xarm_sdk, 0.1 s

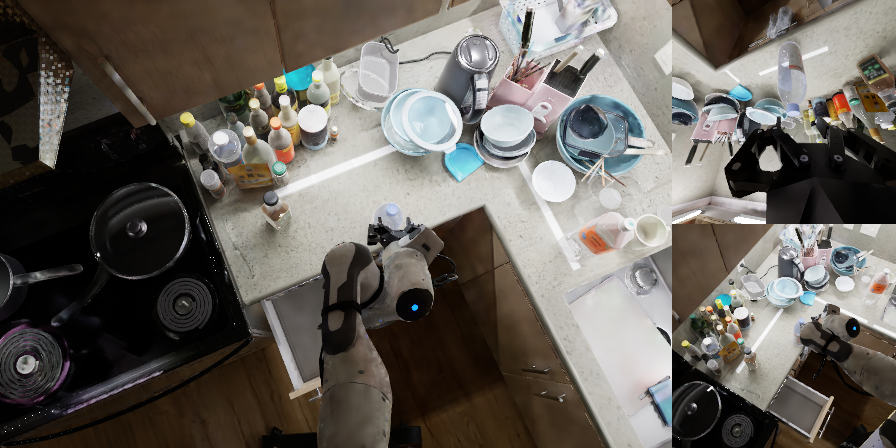R 719 -163 295, 64 -5 -77, 7 100 0, 64. Camera 444 6 1464, 23 -2 -97, -7 -100 1
arm.set_servo_cartesian([719.5, -162.8, 294.6, -179.9, 39.7, 175.9])
arm.set_gripper_position(617)

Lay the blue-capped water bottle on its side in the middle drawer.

arm.set_servo_cartesian([752.3, -166.7, 257.9, -179.8, 39.8, 175.9])
arm.set_gripper_position(566)
